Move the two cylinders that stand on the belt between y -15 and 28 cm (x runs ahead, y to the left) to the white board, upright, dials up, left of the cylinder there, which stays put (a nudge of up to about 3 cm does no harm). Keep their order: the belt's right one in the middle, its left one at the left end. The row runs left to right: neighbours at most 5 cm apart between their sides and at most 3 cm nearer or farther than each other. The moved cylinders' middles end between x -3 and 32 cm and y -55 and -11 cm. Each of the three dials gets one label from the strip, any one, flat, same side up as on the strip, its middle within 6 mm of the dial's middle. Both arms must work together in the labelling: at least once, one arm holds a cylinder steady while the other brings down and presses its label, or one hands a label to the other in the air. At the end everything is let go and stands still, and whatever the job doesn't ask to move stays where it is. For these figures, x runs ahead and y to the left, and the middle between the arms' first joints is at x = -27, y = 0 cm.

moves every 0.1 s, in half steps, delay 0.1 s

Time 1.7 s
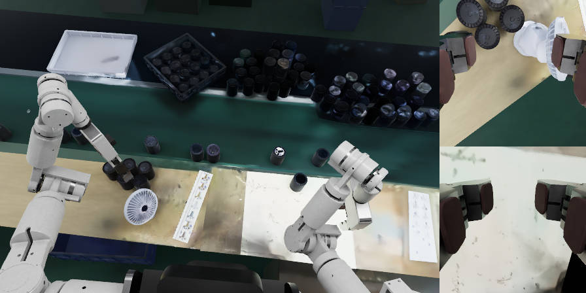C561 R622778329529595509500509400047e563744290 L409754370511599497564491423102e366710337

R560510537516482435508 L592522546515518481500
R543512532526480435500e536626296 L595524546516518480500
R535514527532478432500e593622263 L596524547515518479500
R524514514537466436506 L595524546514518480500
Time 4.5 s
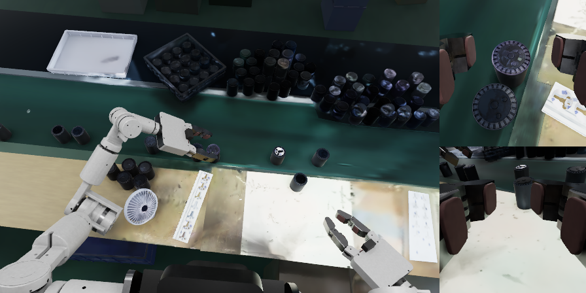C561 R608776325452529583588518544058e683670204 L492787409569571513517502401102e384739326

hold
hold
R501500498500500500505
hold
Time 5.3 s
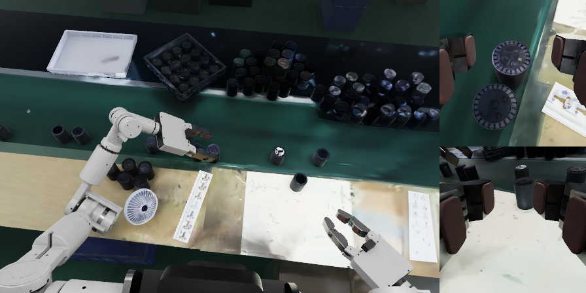C561 R608776325452529583588518544054e683670204 L492786409569571513517502401102e384739326

hold
R500500500500500500507
hold
hold
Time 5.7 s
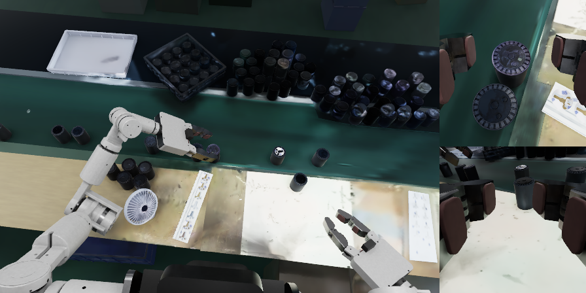C561 R608776325452529583588518544051e683670204 L492786409569571513517502401102e384739326

R500502500500500500506
hold
hold
hold
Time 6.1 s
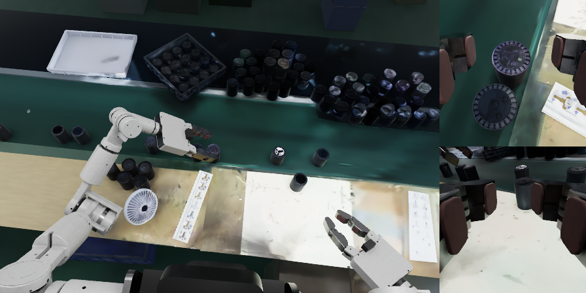C561 R608776325452529583588518544055e683670204 L492786409569571513517502401102e384739326

hold
hold
hold
R500500500500500500506
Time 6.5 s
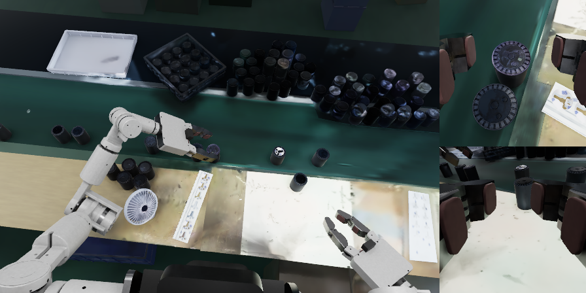C561 R608776325452529583588518544058e683670204 L492786409569571513517502401102e384739326

hold
hold
R500500500500500500505
hold
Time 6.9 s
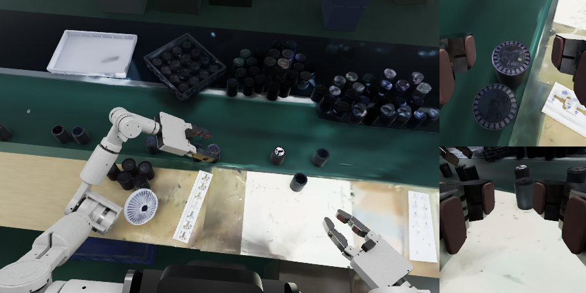C561 R608776325452529583588518544057e683670204 L492786409569571513517502401102e384739326

hold
hold
hold
hold
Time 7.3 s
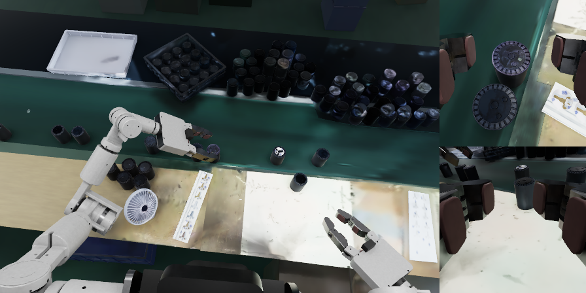C561 R608776325452529583588518544055e683670204 L492786409569571513517502401102e384739326

L501528503500506500500
R500500500500500500506 L503558507500512500500
L502568508500512500500
L503566509500512500500
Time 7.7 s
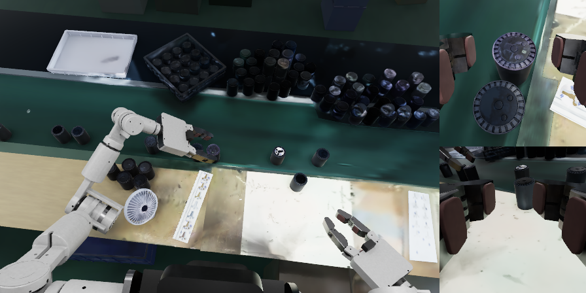C561 R608776325452529583588518544051e683670204 L492796410570571509509503401102e386737328

R500500500500500500505 L503554507499512502500
L504542505497508501500
L502520504
L500506500
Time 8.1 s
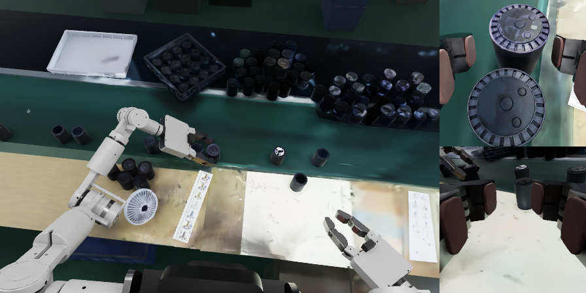C561 R608776325452529583588518544053e683670204 L493805411570571504504502400102e389733330

R500500500500500500505
hold
hold
R500500500500500500507
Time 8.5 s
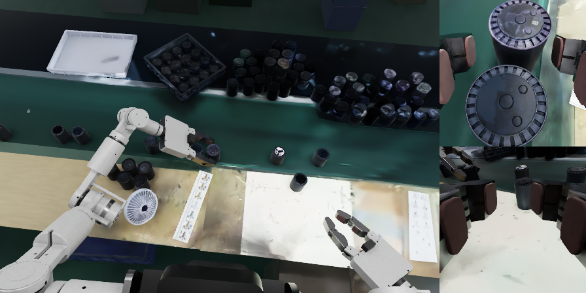C561 R608776325452529583588518544058e683670204 L493805411570571504504502400102e389733330

hold
hold
hold
hold
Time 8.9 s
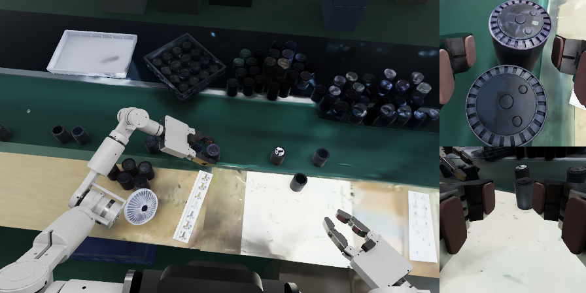C561 R608776325452529583588518544058e683670204 L493805411570571504503503400102e389733330

hold
hold
R500500500500500500506
hold
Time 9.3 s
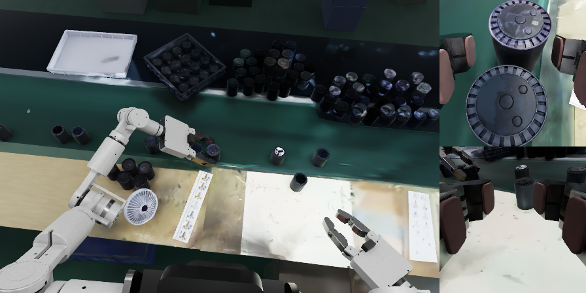C561 R608776325452529583588518544055e683670204 L493805411570571504503503400102e389733330

hold
R500500500500500500507
hold
hold
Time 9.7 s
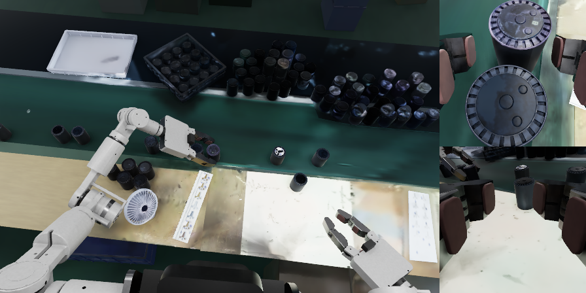C561 R608776325452529583588518544051e683670204 L493805411570571504503503400102e389733330

hold
hold
hold
hold
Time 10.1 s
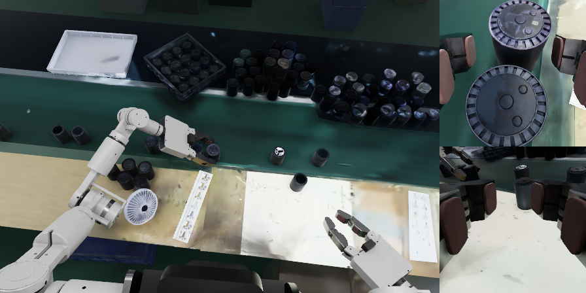C561 R608776325452529583588518544054e683670204 L493805411570571504503503400102e389733330

hold
hold
hold
R500500500500500500505
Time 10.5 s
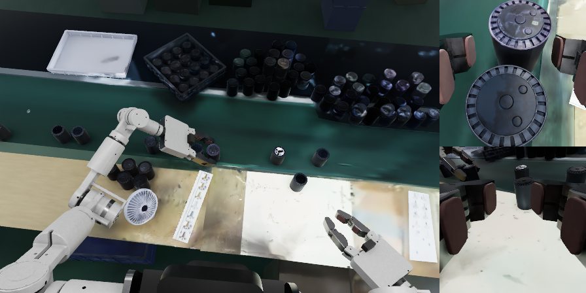C561 R608776325452529583588518544058e683670204 L493805411570571504503503400102e389733330

hold
hold
R500500500500500500506
L500500500500500500460
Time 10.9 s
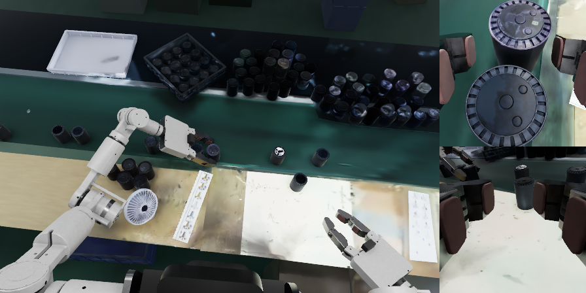C561 R608776325452529583588518544057e683670204 L493805411570571504503503400102e389733330

L500500500500500500460
L500500500500502500460
L502500501500502500460
L501498503500500500465
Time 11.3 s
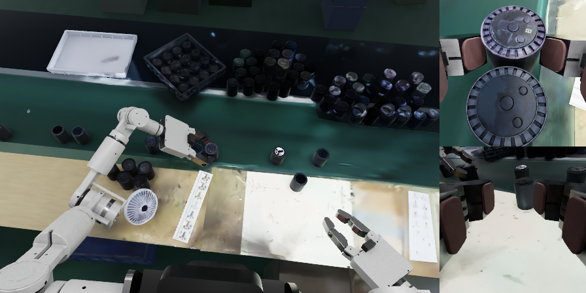C561 R608776325452529583588518544053e683670204 L493805412570571504503503400036e389733331

L500500500500500500475
R500500500500500500506 L500502500500500500475
L500500500500500500475
hold
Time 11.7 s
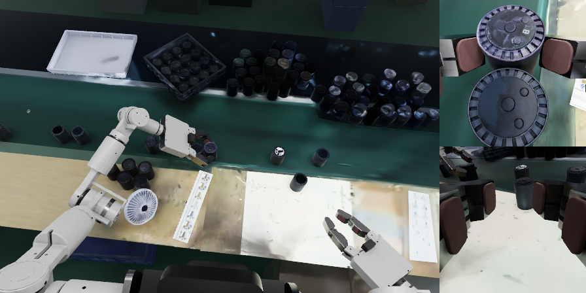C561 R608776325452529583588518544051e683670204 L493805412570571504503503400037e389732331

R500500500500500500506
hold
hold
hold
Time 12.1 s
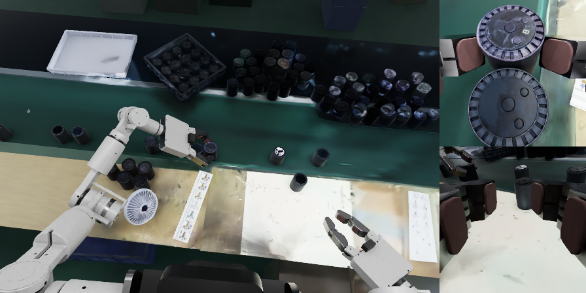C561 R608776325452529583588518544055e683670204 L493805412570571504503503400037e389732331

hold
hold
hold
R498500499500500500506
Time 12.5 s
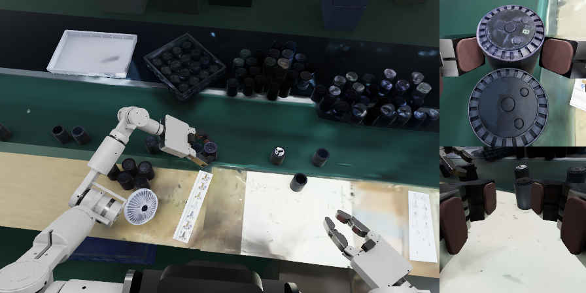C561 R608776325452529583588518544058e683670204 L493805412570571504503503400037e389732331

hold
hold
R500498500500500500507
hold
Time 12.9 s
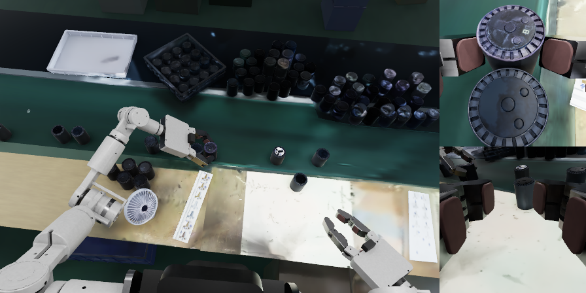C561 R608776325452529583588518544057e683670204 L493805412570571504503503400037e389732331

hold
hold
hold
hold
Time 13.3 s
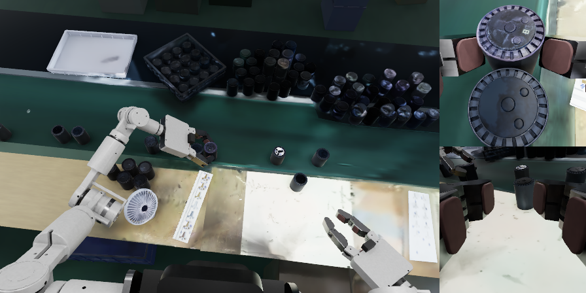C561 R608776325452529583588518544055e683670204 L493805412570571504503503400037e389732331

hold
R500500500500500500506
hold
hold
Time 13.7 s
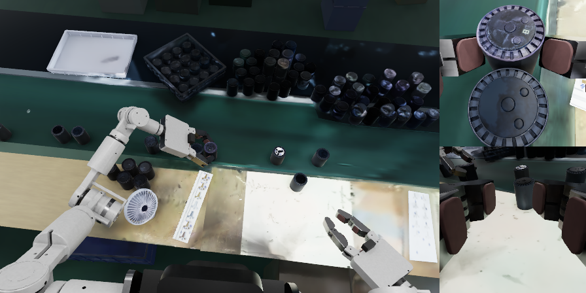C561 R608776325452529583588518544050e683670204 L493805412570571504503503400037e389732331

R500500500500500500505
hold
hold
hold
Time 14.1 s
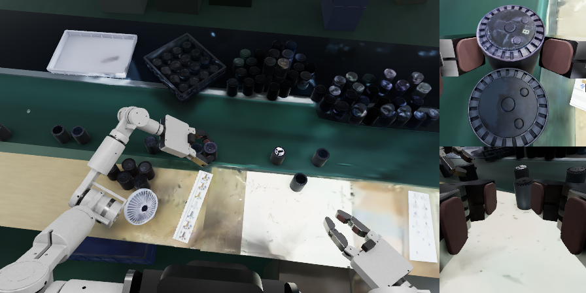C561 R608776325452529583588518544053e683670204 L493805412570571504503503400037e389732331

R500500500500500500505
hold
hold
R500500500500500500507
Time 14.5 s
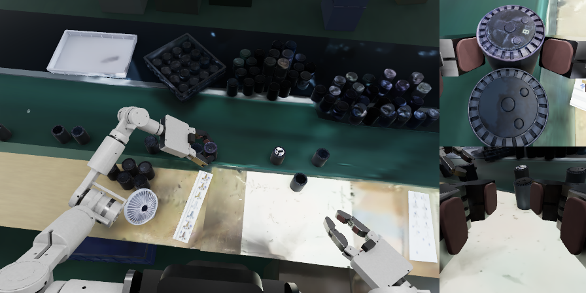C561 R608776325452529583588518544057e683670204 L493805412570571504503503400037e389732331

hold
hold
R500500500500500500505
hold
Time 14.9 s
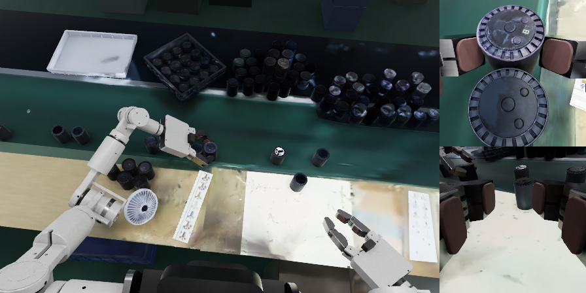C561 R608776325452529583588518544058e683670204 L493805412570571504503503400037e389732331

hold
hold
hold
hold
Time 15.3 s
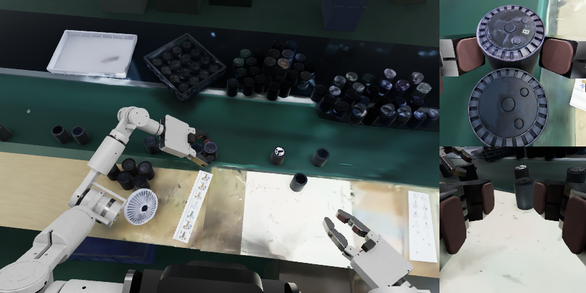C561 R608776325452529583588518544054e683670204 L493805412570571504503503400037e389732331

hold
R500500500500500500506
hold
hold
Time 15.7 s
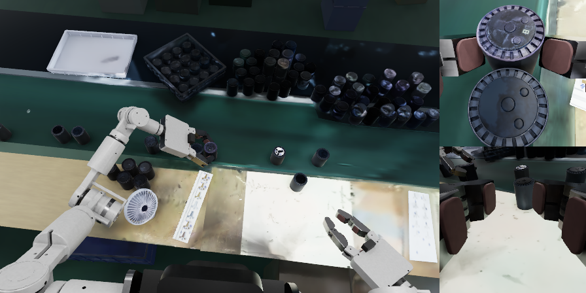C561 R608776325452529583588518544051e683670204 L493805412570571504503503400037e389732331

R500500500500500500506
hold
hold
hold
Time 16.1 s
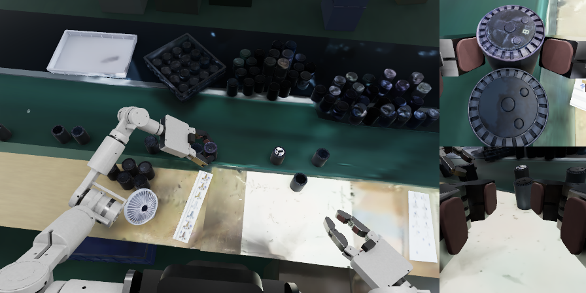C561 R608776325452529583588518544055e683670204 L493805412570571504503503400037e389732331

hold
hold
hold
R500500500500500500506
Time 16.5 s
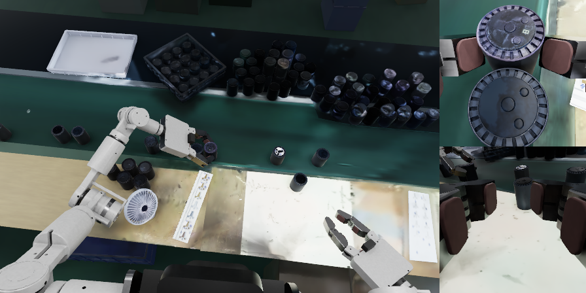C561 R608776325452529583588518544058e683670204 L493805412570571504503503400037e389732331

hold
hold
R500500500500500500506
hold
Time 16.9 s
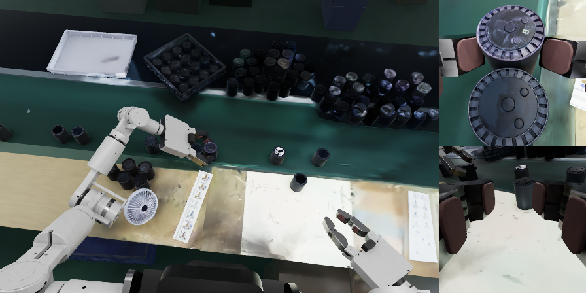C561 R608776325452529583588518544057e683670204 L493805412570571504503503400037e389732331

hold
hold
hold
hold
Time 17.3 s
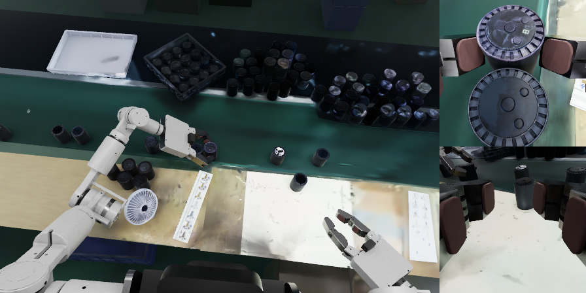C561 R608776325452529583588518544053e683670204 L493805412570571504503503400037e389732331

hold
R500500500500500500507
hold
hold
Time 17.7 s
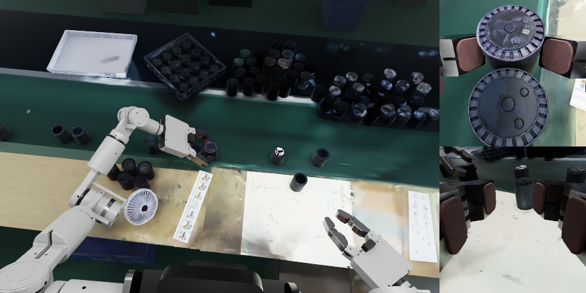C561 R608776325452529583588518544051e683670204 L493805412570571504503503400037e389732331

R500500500500500500507
hold
hold
hold
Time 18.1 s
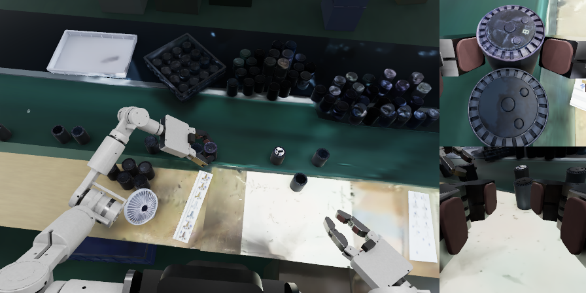C561 R608776325452529583588518544055e683670204 L493805412570571504503503400037e389732331

hold
hold
hold
R500500500500500500506
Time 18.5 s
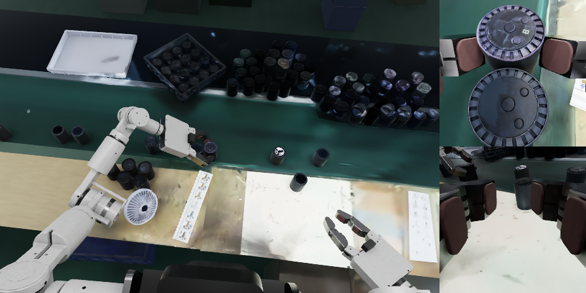C561 R608776325452529583588518544058e683670204 L493805412570571504503503400037e389732331

hold
hold
R500500500500500500507
hold
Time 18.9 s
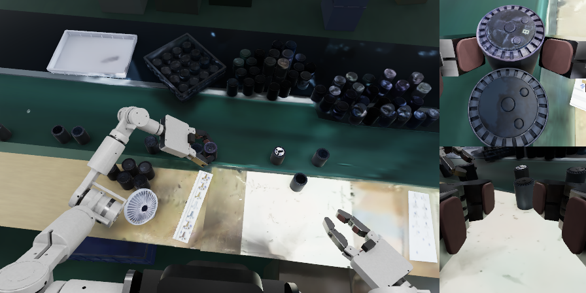C561 R608776325452529583588518544056e683670204 L493805412570571504503503400037e389732331

hold
R500500500500500500505
hold
hold
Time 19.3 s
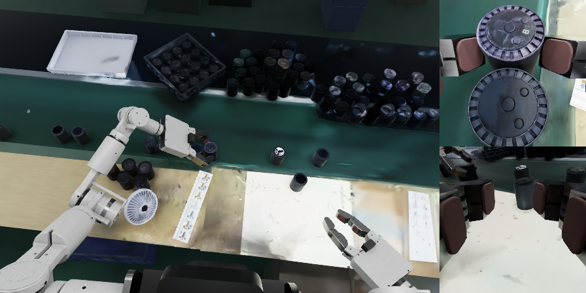C561 R608776325452529583588518544052e683670204 L493805412570571504503503400037e389732331

L508464498
R500500500500500500505 L518428495
L554430479
L586448460
